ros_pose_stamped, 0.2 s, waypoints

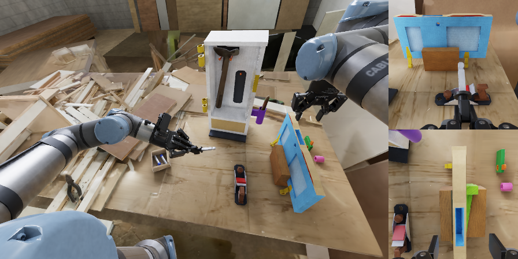R 529 -275 309, -4 0 -100, 2 -100 0, 63. L 415 120 227, 1 -87 -50, -100 -2 1, 13. Camera 73 6 734, 65 19 -74, 17 -98 -10
right_pose: {position: {x: 0.5291, y: -0.2745, z: 0.3090}, orientation: {x: -1.000, y: -0.012, z: 0.020, w: 0.000}}
right_gripper: {position: 0.0627}
left_pose: {position: {x: 0.4147, y: 0.1197, z: 0.2268}, orientation: {x: 0.619, y: -0.605, z: 0.355, w: 0.352}}
left_gripper: {position: 0.0126}

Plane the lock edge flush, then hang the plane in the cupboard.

right_pose: {position: {x: 0.4569, y: -0.1767, z: 0.3095}, orientation: {x: -0.999, y: -0.012, z: 0.032, w: -0.002}}
right_gripper: {position: 0.0621}
left_pose: {position: {x: 0.4146, y: 0.1197, z: 0.2268}, orientation: {x: 0.619, y: -0.605, z: 0.355, w: 0.352}}
left_gripper: {position: 0.0000}
